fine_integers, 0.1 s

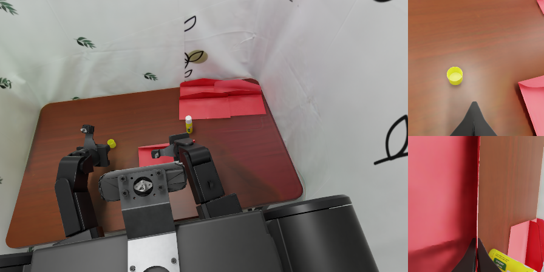R 461 -24 38, 68 24 -70, 72 -1 70, 1. L 456 216 84, 69 -28 -67, -27 -95 13, 0. Camera -17 -46 818, 53 -10 -84, -18 -98 0
46076,-2383,3812,17533,19145,9713,77,45563,21553,8432,26650,-2937,11459,0

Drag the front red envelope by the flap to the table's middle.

46483,-1162,3818,17351,19083,9654,0,45563,21553,8430,26650,-2936,11458,0
